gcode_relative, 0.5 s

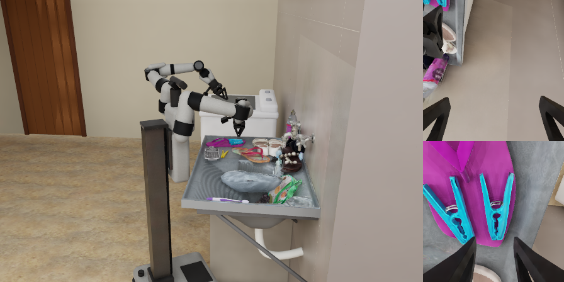R 444 86 60, 3 10 -99, 37 92 10, 37. L 423 246 251, 59 -21 -78, 20 97 -11, 89. Base. Camera -535 -1819 792, 36 87 -34, 92 -39 0

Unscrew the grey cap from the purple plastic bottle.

T1 G91 G1 X14.5 Y-21.1 Z50.5 A-2.0 B-4.0 C-1.5 S38.3
T2 G91 G1 X36.3 Y-44.3 Z-18.9 A0.9 B-7.3 C-7.9 S89.2
M100 (base) 0.0 0.0 0.1
